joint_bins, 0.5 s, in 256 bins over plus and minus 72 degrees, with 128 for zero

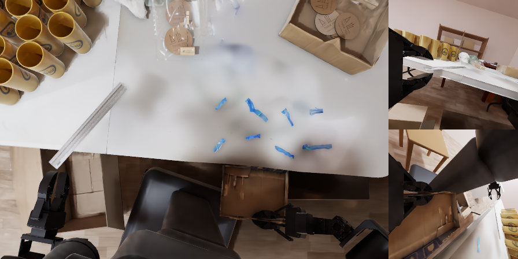R joints -9 -82 64 -120 -22 -5 46, 109 -175 -42, -33 72 -61, 94 20 -26, 3. L joints 83 9 25 -108 -51 -25 47, 55 418 20, 96 19 -18, -12 -30 -95, 40. Camera 265 124 851, 5 -3 -100, 33 -94 4

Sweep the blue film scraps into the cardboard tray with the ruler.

130 148 116 119 131 157 131 0 130 136 122 128 131 135 135 104
